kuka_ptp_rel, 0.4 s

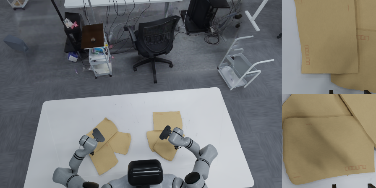R joints 34 96 -108 -114 -138 -127 181, 250 -284 95, 3 -26 -97, 75 -63 19, 64. L joints -22 -90 96 114 142 121 -159, 260 364 97, 6 27 -96, -80 -57 -21, 64. Camera 53 -4 1254, 47 -3 -88, -8 -100 -1

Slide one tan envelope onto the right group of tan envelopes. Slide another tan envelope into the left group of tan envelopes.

R: PTP_REL {A1 4.55, A2 1.98, A3 -12.13, A4 6.61, A5 7.71, A6 0.03, A7 4.95}
L: PTP_REL {A1 -1.85, A2 1.63, A3 13.02, A4 -3.64, A5 -3.68, A6 1.15, A7 -2.35}
